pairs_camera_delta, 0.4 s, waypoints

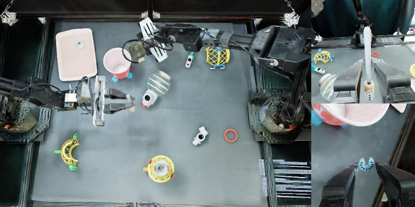R -58 -224 948, -56 -3 83, -43 -84 -32, 27. L -73 -5 754, 100 0 0, 0 96 -29, 5. Camera 934, 1 -27 -96

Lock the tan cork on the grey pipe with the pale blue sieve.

R: position x=-15 y=+4 z=-44 rotation rx=+3.3 ry=-24.8 rz=+15.5 grip=-27 | L: position x=+5 y=-15 z=+0 rotation rx=-3.7 ry=+3.1 rz=-2.8 grip=-5
